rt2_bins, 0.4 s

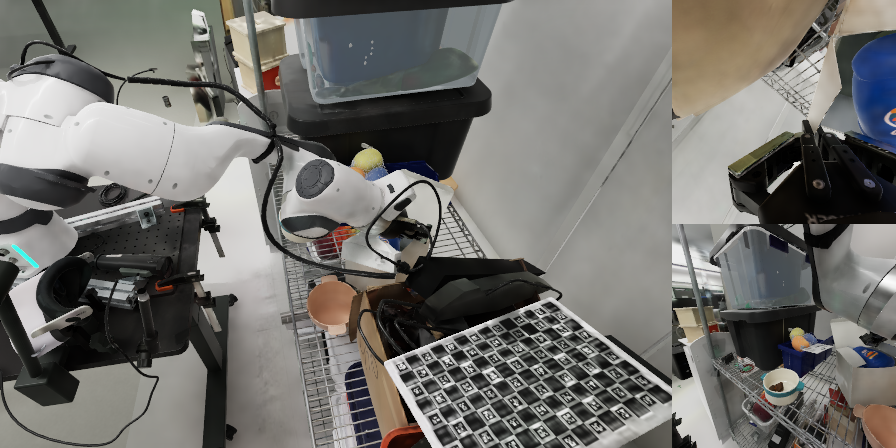R 874 -152 168, 69 18 -70, -60 68 -41, 6. Camera 613 -675 776, 9 69 -72, 99 -13 0

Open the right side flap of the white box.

0 129 128 128 128 128 128 255
